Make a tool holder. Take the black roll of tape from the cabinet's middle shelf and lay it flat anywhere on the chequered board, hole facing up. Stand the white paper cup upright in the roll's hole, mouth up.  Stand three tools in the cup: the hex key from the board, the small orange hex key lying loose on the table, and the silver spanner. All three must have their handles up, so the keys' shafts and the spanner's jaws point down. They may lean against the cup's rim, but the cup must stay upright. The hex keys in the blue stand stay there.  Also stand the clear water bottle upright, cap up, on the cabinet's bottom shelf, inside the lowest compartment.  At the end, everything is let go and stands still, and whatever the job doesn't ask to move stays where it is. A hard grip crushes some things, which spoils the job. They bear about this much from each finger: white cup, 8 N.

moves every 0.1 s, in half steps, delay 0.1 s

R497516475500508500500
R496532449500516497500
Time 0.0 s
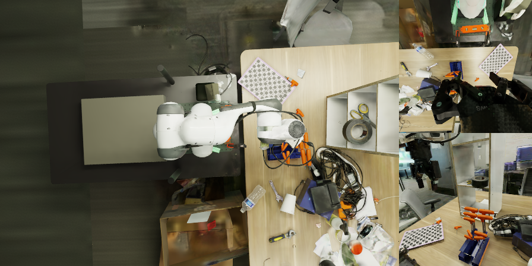C592 R575897253492600499500501600080e462806252

R495536440500518497500
R493544424500522497500
R491548418498524497500
R489552412498526497500
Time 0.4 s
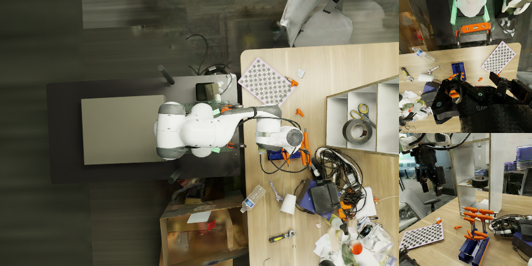C592 R575903243493600501511500599080e463806253

R490542426498522497500
R490544426498522497500
R490544424498522497500
R489550415498526497500
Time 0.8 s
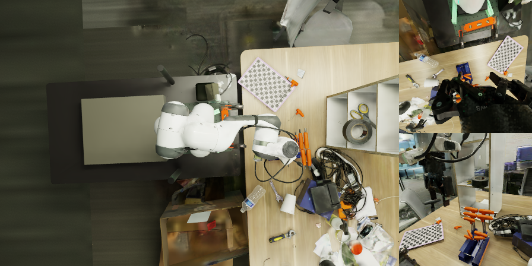C592 R573908235494600502520499598080e464806253

R490542426499522498500
R489544425499522498500
R489546422498522497500
R488552413498524497500
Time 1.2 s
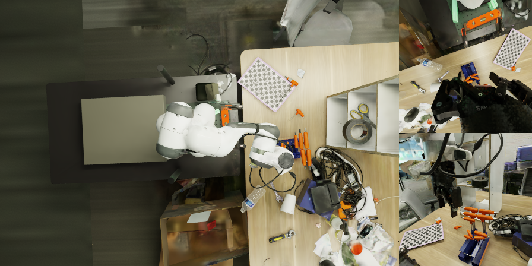C592 R572916223496600504532498595080e468805253

R487544426499520498500
R486546424499522498500
R488546423499522498500
R486552414499524498500
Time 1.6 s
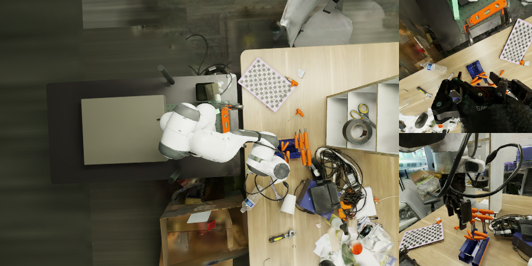C592 R571921214498600505542496591080e472804252

R485544427499520498500
R486546424499520498500
R485548423499520498500
R485552415500524497500
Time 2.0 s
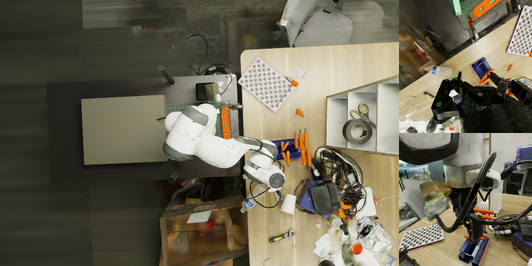C592 R569928204499600506552495585080e478803249

R487544429502520499500
R490546426502520499500
R493546424503522498500
R495548416502524496500
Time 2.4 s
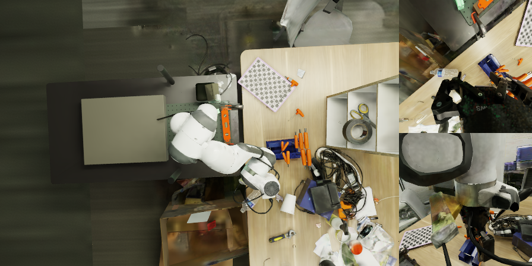C592 R566935194501600506561495579080e485802246

R496542425503520498500
R495544423502522499500
R494548419502524499500
R494552411500528497500
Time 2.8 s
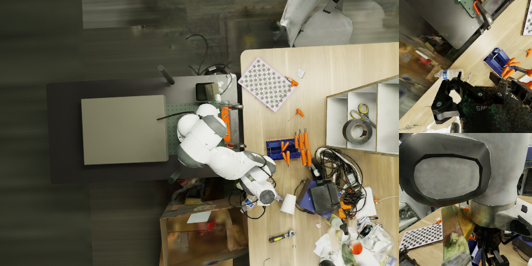C592 R565942183503600507572493569080e495803241

R493544424500522497500
R492548420502524499500
R493550417502528499500
R493554410502532499500
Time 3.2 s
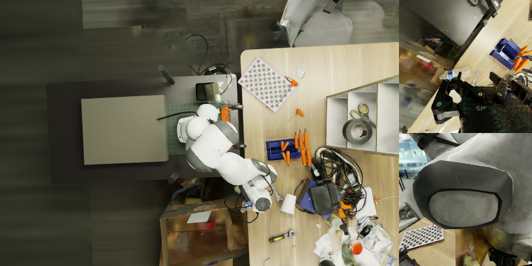C592 R563948175505600508580491560080e504805237

R493544427500524500500
R491548425500526500500
R492552423500530500500
R494548426500530500500
